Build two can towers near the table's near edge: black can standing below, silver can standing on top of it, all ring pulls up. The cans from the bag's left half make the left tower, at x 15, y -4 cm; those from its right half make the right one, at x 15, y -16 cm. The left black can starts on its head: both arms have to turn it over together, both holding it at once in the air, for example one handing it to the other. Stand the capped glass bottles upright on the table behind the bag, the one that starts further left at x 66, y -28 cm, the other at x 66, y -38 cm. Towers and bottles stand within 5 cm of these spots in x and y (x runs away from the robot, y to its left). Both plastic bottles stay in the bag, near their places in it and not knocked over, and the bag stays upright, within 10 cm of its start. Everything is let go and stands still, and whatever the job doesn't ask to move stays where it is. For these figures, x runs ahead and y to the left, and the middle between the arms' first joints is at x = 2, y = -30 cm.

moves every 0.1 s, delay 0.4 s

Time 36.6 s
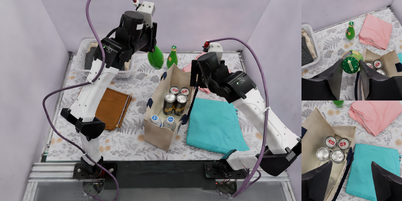C559 R549661377502559581600500498066 L500634403539538584592492461030

R491514496496516498500 L512464524517506490490
R491518496496515498500 L512465525517506490490
R485521496496515499500 L512470529516506491490
R488518497497512498500 L513470527515506490490
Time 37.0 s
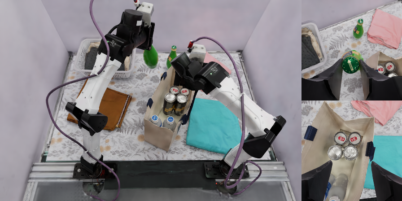C559 R536666377512566574599500484066 L497643413536544582592497462030

R489521496496511498500 L514481529513505492490
R491522497496512498500 L515485529512505493490
R486525497495512500500 L515485529512505493490
R489521496496509499500 L515477525513506492490
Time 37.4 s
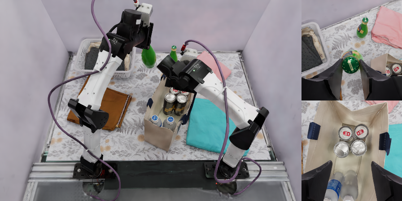C559 R530673376518571568596501473066 L495648419535546582592498462030

R492523495495507499500 L515480527513505492490
R495521495496505499500 L515482529513505492490
R495525496495504499500 L515483531513505492490
R497524497496503498500 L516475527515505490490
